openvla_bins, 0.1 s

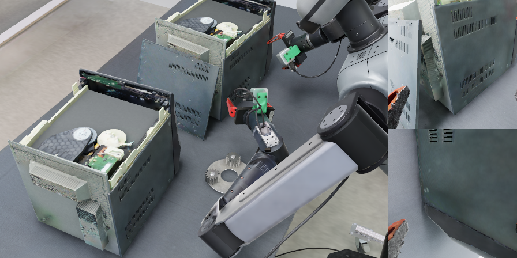R 285 -251 1531, -62 21 76, -54 -81 -22, 93. L 148 -79 1319, -23 -60 77, 96 -5 26, 93. Camera 1015, 0 -73 -68

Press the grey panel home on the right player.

128 128 127 128 128 128 255 128 128 128 128 128 128 255
